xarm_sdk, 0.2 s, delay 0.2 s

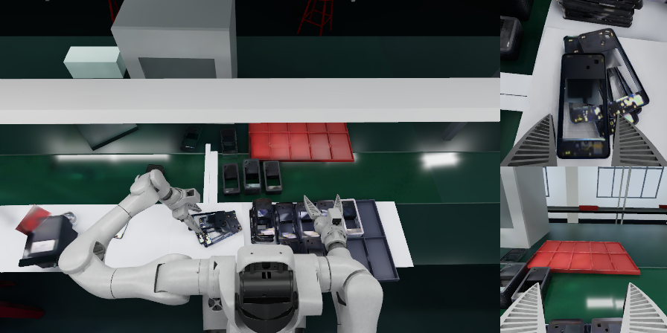R 360 -262 193, 94 0 -35, 0 -100 2, 119. L 337 244 42, -7 -38 -92, -99 -10 11, 90. Camera -172 48 1279, 53 -2 -85, -2 -100 1
right.set_servo_cartesian([360.0, -262.3, 192.5, 176.7, -69.5, 3.3])
right.set_gripper_position(841)
left.set_servo_cartesian([337.2, 243.7, 42.0, 173.0, -22.0, -81.9])
left.set_gripper_position(639)

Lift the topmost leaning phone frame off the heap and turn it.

left.set_servo_cartesian([338.1, 243.6, 40.0, 173.1, -22.0, -81.9])
left.set_gripper_position(460)
